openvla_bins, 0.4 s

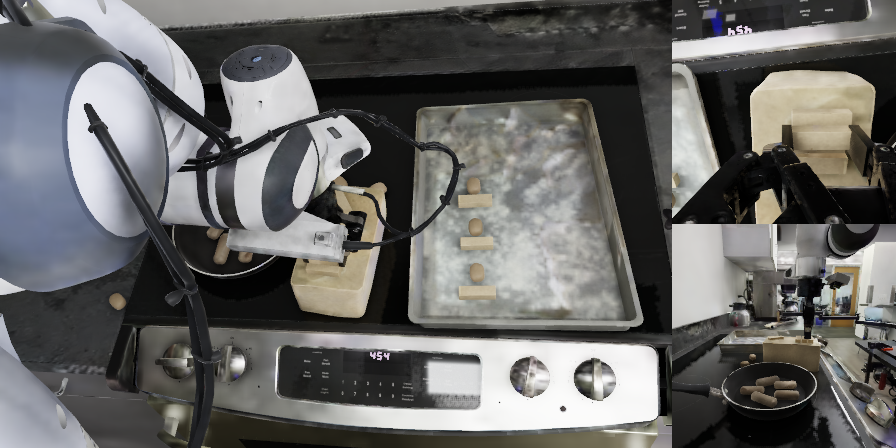R -16 42 931, 17 58 80, -96 -10 28, 47. Camera 872, -17 -58 -80

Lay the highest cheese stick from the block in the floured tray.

140 103 119 128 127 127 21
